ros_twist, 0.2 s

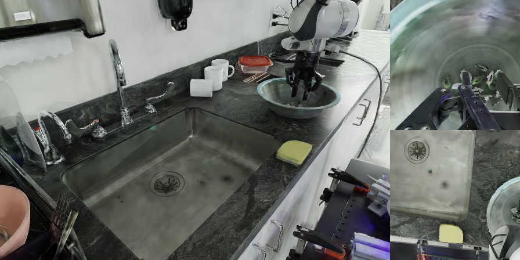R 376 -313 193, 1 0 -100, -97 26 -1, 37. Camera 193 590 572, 50 -69 -52, -82 -57 -3

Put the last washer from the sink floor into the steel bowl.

twist: {linear: {x: 0.073, y: 0.170, z: 0.164}, angular: {x: -0.02, y: -0.02, z: 0.06}}
gripper: {position: 0.040}
